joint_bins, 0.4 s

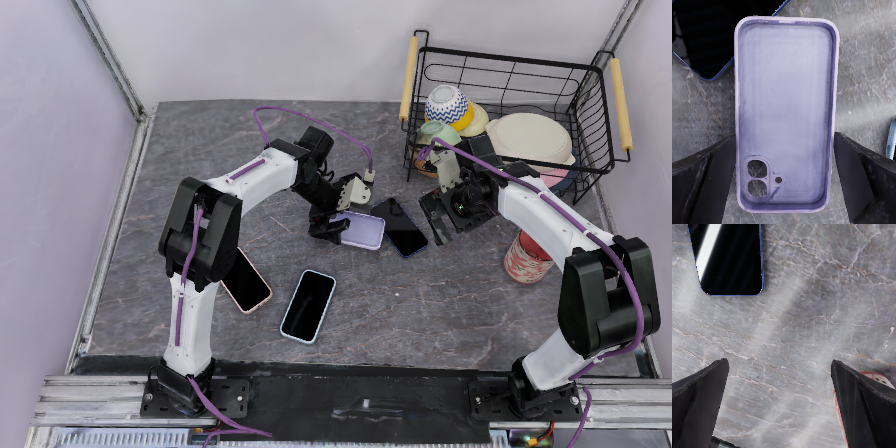R joints 16 92 66 -42 -6 -14, 319 -197 104, 33 21 -92, 53 -85 -1, 84. L joints -27 122 93 -48 38 71, 358 31 58, -14 -63 -77, -98 22 0, 76. Camera -168 12 973, 50 3 -87, 1 -100 -3

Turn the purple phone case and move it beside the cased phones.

128 128 128 128 128 128 255 124 137 130 112 130 162 220
